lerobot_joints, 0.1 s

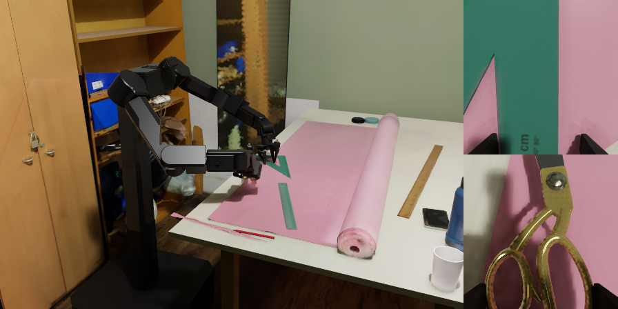R joints -48 18 44 -57 -38 72 47, 479 -44 75, -6 64 -77, 100 9 0, 68. L joints 43 -48 -61 74 57 -20 -58, 471 308 17, 20 -18 -96, -67 -74 0, 54. Camera 996 -1663 796, -33 88 -34, 94 35 0
{"right_j1.pos": -47.6, "right_j2.pos": 18.1, "right_j3.pos": 44.1, "right_j4.pos": -57.5, "right_j5.pos": -38.1, "right_j6.pos": 72.0, "right_j7.pos": 46.6, "right_grip.pos": 68, "left_j1.pos": 42.9, "left_j2.pos": -47.6, "left_j3.pos": -60.6, "left_j4.pos": 73.9, "left_j5.pos": 57.2, "left_j6.pos": -19.8, "left_j7.pos": -57.9, "left_grip.pos": 54}

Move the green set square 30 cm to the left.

{"right_j1.pos": -47.6, "right_j2.pos": 18.1, "right_j3.pos": 44.1, "right_j4.pos": -57.5, "right_j5.pos": -38.1, "right_j6.pos": 72.0, "right_j7.pos": 46.6, "right_grip.pos": 26, "left_j1.pos": 43.1, "left_j2.pos": -48.1, "left_j3.pos": -60.1, "left_j4.pos": 74.9, "left_j5.pos": 57.7, "left_j6.pos": -19.3, "left_j7.pos": -58.8, "left_grip.pos": 54}
